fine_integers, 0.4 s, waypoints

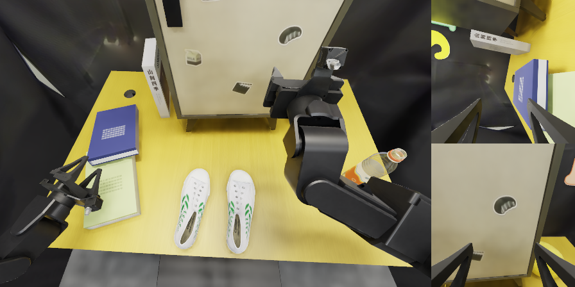R 524 -134 392, 100 -5 -7, -5 -100 -1, 76. L 419 354 175, 94 -28 -17, -22 -17 -96, 55. Base. Camera 217 25 651, 50 -1 -87, 0 -100 1
52425,-13367,39182,22781,-651,21236,7551,41942,35417,17459,-13742,14584,-14651,5482,0,0,0

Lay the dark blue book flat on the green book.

52426,-13352,39170,22794,-625,21239,7620,41858,35258,10421,-15973,13688,-9438,9921,0,0,-3
